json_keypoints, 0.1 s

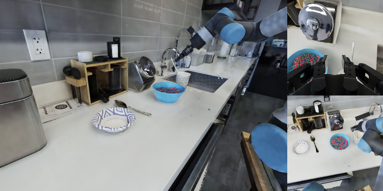R 509 -338 354, 65 3 -76, 3 -100 -2, 32. Camera 363 477 476, 36 -84 -41, -91 -41 5
{"arm": {"points": [430.9, -341.5, 444.8, 508.1, -312.2, 354.0, 509.4, -363.7, 353.1]}}

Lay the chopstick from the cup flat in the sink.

{"arm": {"points": [418.3, -392.2, 438.1, 501.7, -364.6, 352.5, 503.0, -416.1, 352.6]}}
